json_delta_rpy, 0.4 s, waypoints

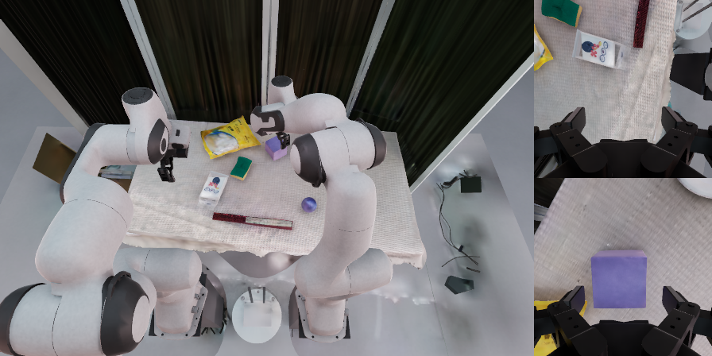R 604 -89 97, 0 0 -100, -84 -54 0, 85. L 332 255 304, 1 0 -100, -100 0 -1, 85. Camera -187 -43 1165, 49 0 -87, 1 -100 1

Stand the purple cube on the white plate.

{"right": {"position": {"x": 5.1, "y": 1.1, "z": -50.9}, "rotation": {"roll": 0.0, "pitch": 0.0, "yaw": 1.8}}}
